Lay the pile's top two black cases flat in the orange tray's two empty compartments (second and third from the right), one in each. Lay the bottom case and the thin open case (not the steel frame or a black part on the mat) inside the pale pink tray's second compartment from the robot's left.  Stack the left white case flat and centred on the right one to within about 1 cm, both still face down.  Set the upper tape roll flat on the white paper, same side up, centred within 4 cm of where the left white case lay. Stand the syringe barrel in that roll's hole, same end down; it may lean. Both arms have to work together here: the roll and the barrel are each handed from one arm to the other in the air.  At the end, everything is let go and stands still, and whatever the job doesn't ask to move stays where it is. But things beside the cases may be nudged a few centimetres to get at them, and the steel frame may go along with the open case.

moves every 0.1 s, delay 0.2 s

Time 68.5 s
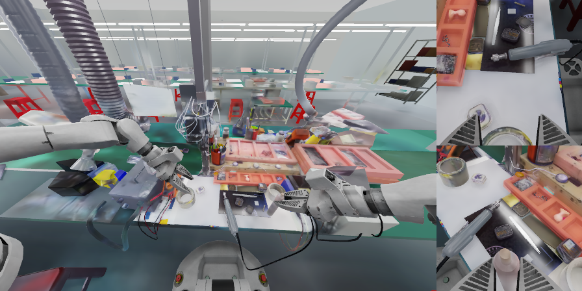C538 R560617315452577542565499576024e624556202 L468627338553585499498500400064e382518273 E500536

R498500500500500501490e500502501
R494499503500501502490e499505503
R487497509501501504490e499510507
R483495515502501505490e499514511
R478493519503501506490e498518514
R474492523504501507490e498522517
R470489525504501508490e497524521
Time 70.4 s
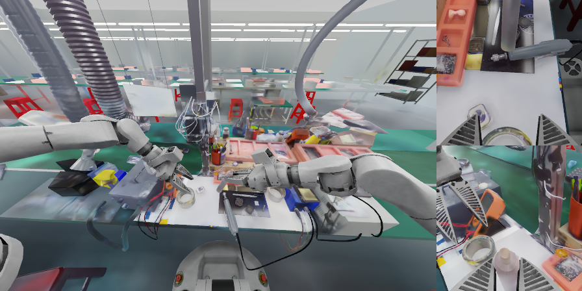C538 R508608338429558541559516579024e621579247 L468627338553585499498500400064e382518273 E500536

R498501519501500492490e502485538
R504502519501501492490e502483533
R509503519501502492490e503482529
R513504518501502491490e503481525
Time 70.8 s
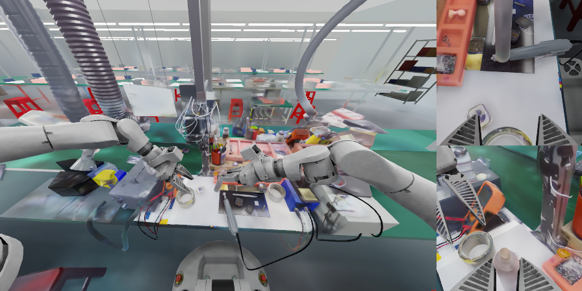C538 R505612341435565539560512579024e621574262 L468627338553585499498500400064e382518273 E500536

R516504517501502491490e503481523
R518502518502503492490e503482519
R518502516501503492490e503483515
R516501513501503493490e502485513
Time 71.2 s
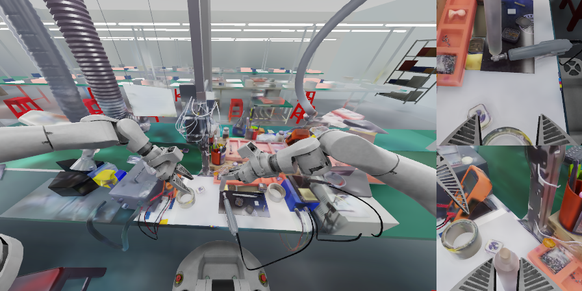C538 R510615345444572540562506578024e622568270 L468627338553585499498500400064e382518273 E500536

R515498514502502495490e502488510
R512499510501502496490e502491505
R508501505e501495504
R504498505e500497502
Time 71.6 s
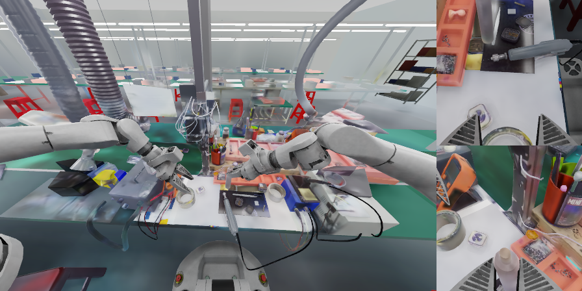C538 R515616348450576541565501576024e623563274 L468627338553585499498500400064e382518273 E500536

R503500503
R502501502
R501501501
hold
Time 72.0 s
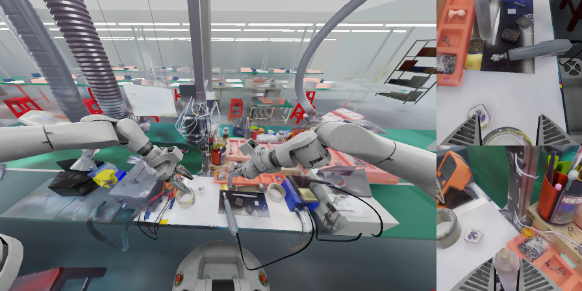C538 R516616349451576542565500576024e623562275 L468627338553585499498500400064e382518274 E500536

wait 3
L512498504500500498500e502500506
L543491512501500492500e508500521
L576484518501499486500e516500536
L593479519500498483500e522500544
L587480515499497485500e524501541
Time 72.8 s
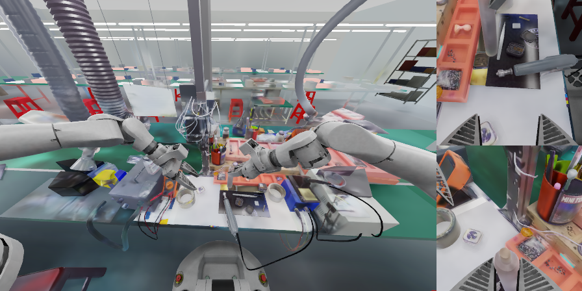C538 R516616349451577542565500576024e623562275 L484623343562579501500501400064e385518280 E500536

L560487509499498490500e518502528
L526496502499499496500e509502513
L507500500
hold
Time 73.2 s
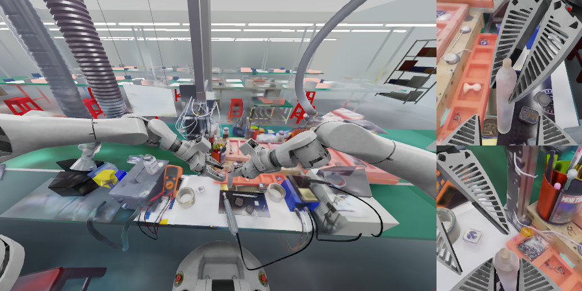C538 R516616349451577542565500576024e623562275 L508617348573569503504500400064e391518291 E500536

hold
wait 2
L510512502e508506510
L531532505e523515529
L540537504e528519533
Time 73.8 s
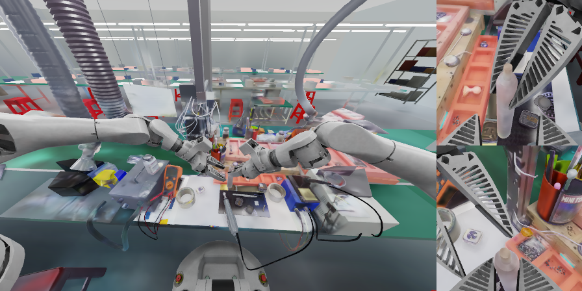C538 R516616349451577542565500576024e623562275 L509618348573569503504500400064e393520294 E500536

L526523497e518513520
L509507496
hold
hold
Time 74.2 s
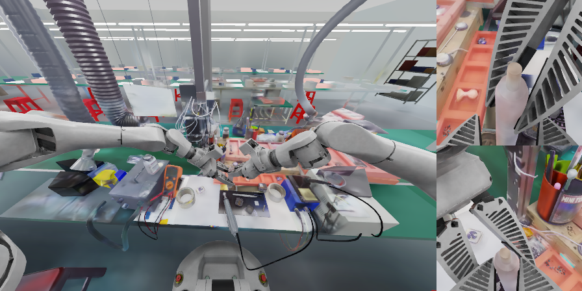C538 R516616349451577542565500576024e623562275 L519628349572569503504500400064e399524301 E500536

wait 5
L500500501500500500460
L500500501500500500460
L500500500500500500467
L501500499500501500487
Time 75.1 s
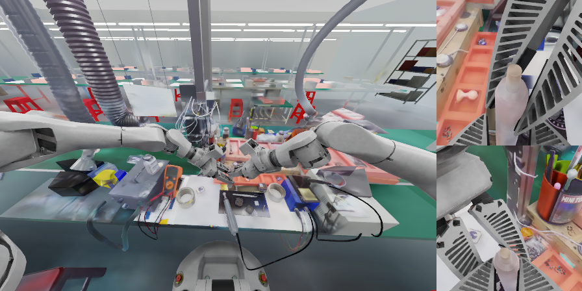C538 R516616349451577542565500576024e623562275 L519628349573569503504500400026e399524301 E500536

L501500500500501500489
L500500500500500500490
L500500499500500500490
hold
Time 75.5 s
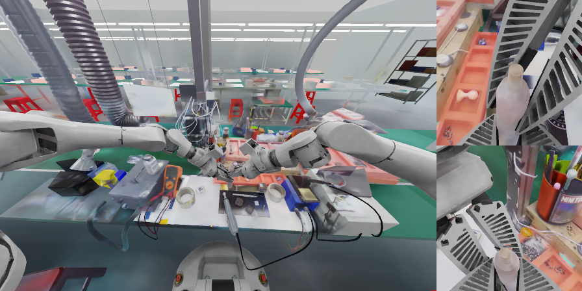C538 R516616350452577542565500576024e623562275 L519628349573569503504500400024e399524302 E500536

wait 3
R500500500500500500517
R500500500500500500517
R500500500500500500513
hold
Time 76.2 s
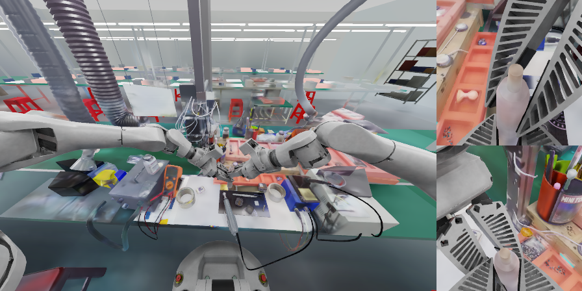C538 R516616350451577542565500576037e623562275 L519628349573568502504500400024e399524301 E500536

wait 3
R505498496
R508497493
R509496492
R507497492
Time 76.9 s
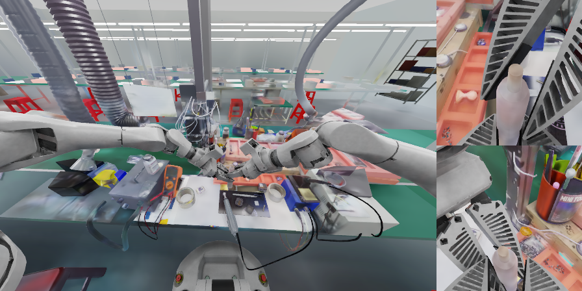C538 R517615349452577542565499576039e624561274 L519628349573568502504500400024e399524301 E500536

R507497492
R506497492
R506498493e503501490
R505498494e501504491
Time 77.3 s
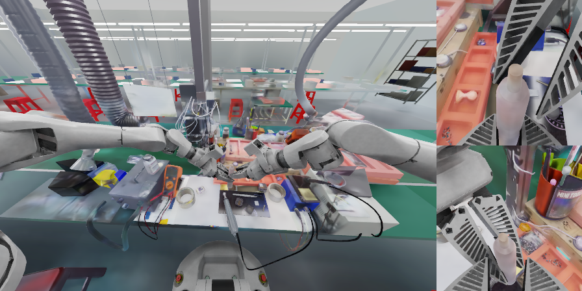C538 R521614346452577542565499576039e628557269 L519628349573568502504500400024e399524301 E500536

R504507487
R504504490
R503500495
R502499496500500500515e499506495
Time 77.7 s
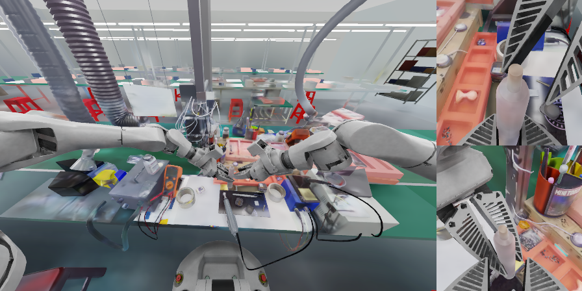C538 R523613344452577542565499576039e629557266 L519628349573568502504500400024e399524301 E500536

R502498496500500501515e498510495
R502505491498500500509
R503507492
R503502496
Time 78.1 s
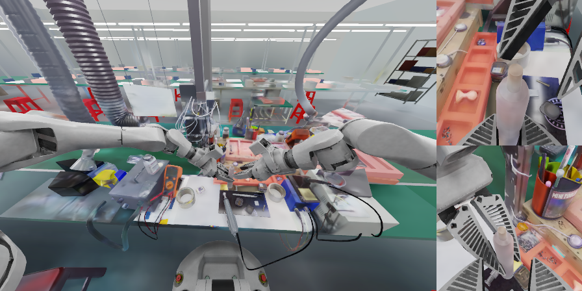C538 R524611343451576543565499576052e629557264 L519628349573568502504500400024e399524301 E500536

R503500496e497510497
R501499497e495515498
R501506493
R502503496
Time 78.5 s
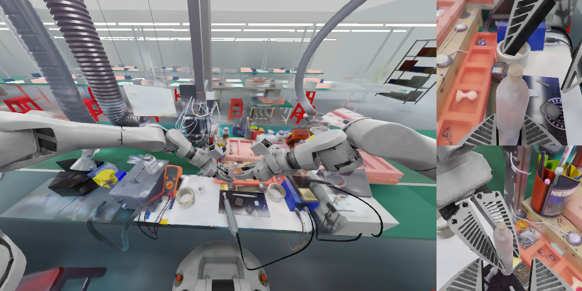C538 R525611343452576543565499576052e629558263 L519628349573569502504500400024e399524301 E500536

R502501497
R502500497e497509498
R501499497e496511498
R501503495
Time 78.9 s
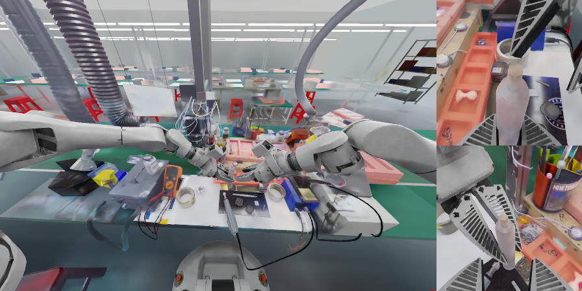C538 R526610342452576543566499575052e628560263 L519628349573569502504500400024e399524301 E500536

R502502497
R503501497
R502501496
R501502497
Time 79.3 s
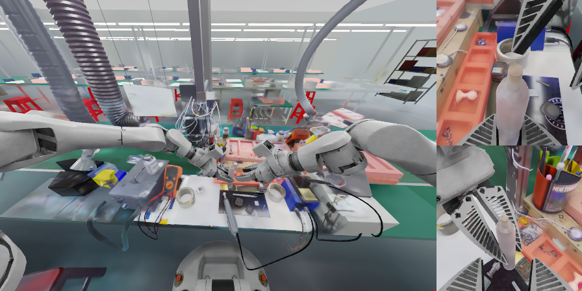C538 R526610341452576543566499575052e628562262 L519628349573569502504500400024e399524301 E500536

R500501498e498505500
Re498505500
hold
hold
